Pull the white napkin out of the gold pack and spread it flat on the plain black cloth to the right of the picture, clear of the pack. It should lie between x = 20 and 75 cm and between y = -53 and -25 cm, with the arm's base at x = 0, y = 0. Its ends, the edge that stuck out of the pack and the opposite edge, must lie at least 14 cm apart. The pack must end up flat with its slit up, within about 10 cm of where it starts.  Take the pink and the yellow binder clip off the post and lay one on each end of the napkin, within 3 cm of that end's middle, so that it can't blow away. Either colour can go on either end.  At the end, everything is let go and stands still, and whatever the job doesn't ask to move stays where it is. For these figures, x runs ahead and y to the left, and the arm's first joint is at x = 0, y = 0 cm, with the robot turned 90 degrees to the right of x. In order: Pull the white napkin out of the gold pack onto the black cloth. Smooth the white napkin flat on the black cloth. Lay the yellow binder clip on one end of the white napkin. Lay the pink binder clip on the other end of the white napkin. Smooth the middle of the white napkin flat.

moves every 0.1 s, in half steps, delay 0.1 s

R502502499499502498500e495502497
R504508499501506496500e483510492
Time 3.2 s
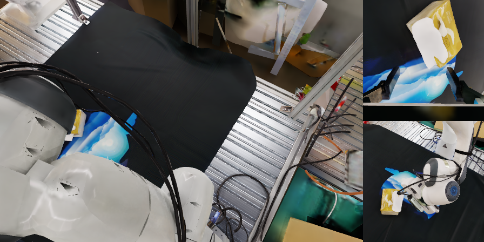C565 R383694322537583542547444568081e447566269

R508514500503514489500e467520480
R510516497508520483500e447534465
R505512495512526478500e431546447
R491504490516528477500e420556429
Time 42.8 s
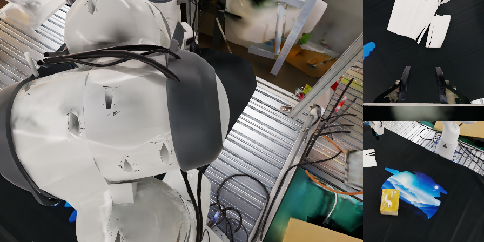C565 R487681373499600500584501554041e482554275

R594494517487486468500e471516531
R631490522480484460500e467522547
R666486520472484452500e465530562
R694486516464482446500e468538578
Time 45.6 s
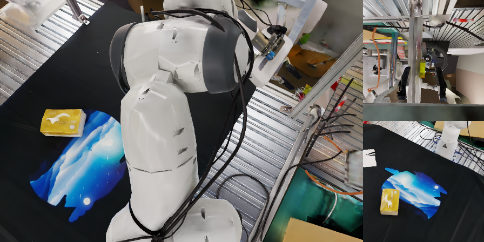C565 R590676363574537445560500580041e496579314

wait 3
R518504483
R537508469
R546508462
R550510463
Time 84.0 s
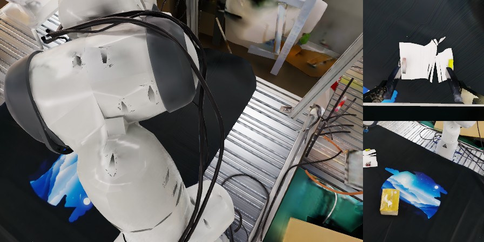C565 R469683396497600504598502518079e477562292

R515458500498504494500
R515478487498504494500
R514480484496504495500
R514480484496504495500
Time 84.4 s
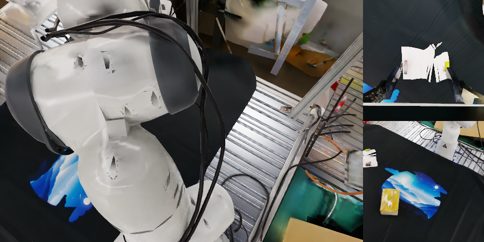C565 R469678399497600504598502518080e478561291

R513480486498504494500
R507480490
R502482491
R498490492
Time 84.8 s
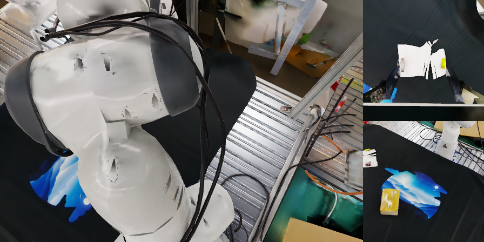C565 R471677398500600503599499516080e478561291

R498496492
R500504494
R501506496
R501506498
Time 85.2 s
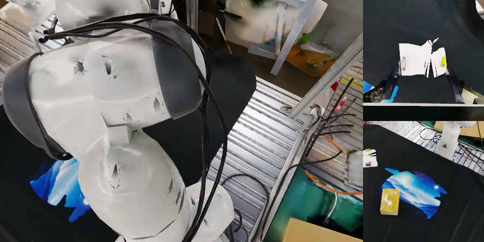C565 R471675398500600503599500516080e478560289

hold
hold
R499500504
R499498504
R499500504
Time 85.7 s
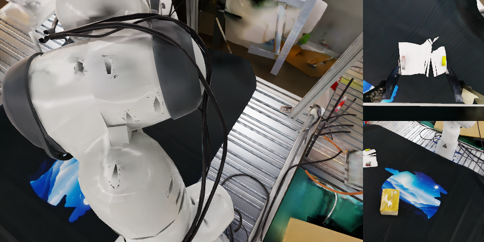C565 R471676397500600503599500516080e478560289

hold
hold
hold
hold
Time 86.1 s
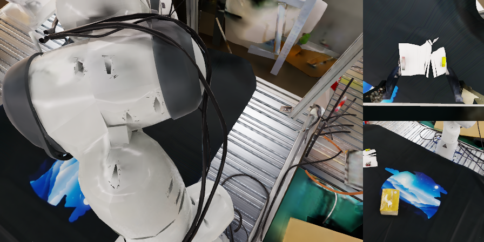C565 R471676398500600503599499516080e478560289

hold
hold
hold
hold
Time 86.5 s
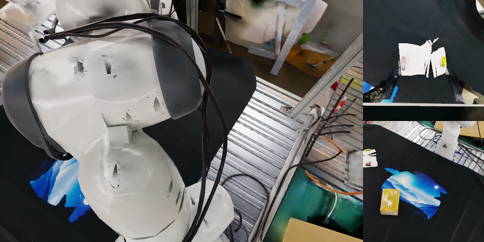C565 R471676398500600503599499516080e478560289

hold
hold
hold
hold
